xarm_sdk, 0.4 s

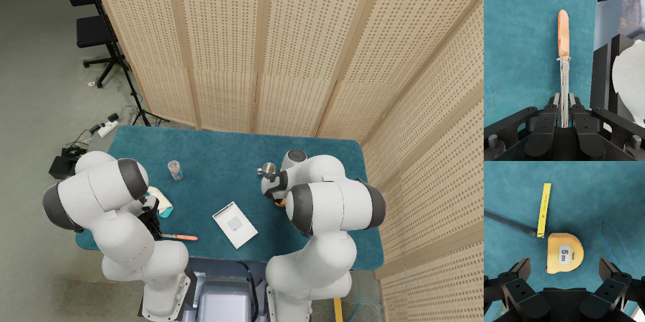R 404 -213 82, 0 0 -100, -89 46 0, 85. L 174 326 43, -32 -46 -83, -90 -13 42, 9. Camera -178 -43 1234, 54 3 -84, 9 -100 2
right.set_servo_cartesian([403.6, -213.5, 81.6, 179.8, 0.0, -117.5])
right.set_gripper_position(848)
left.set_servo_cartesian([173.7, 326.1, 43.3, 153.2, -21.6, -71.3])
left.set_gripper_position(94)

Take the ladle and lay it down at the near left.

right.set_servo_cartesian([403.7, -212.5, 73.0, 179.8, 0.0, -117.8])
right.set_gripper_position(850)
left.set_servo_cartesian([173.6, 324.6, 45.3, 153.3, -21.7, -70.9])
left.set_gripper_position(494)
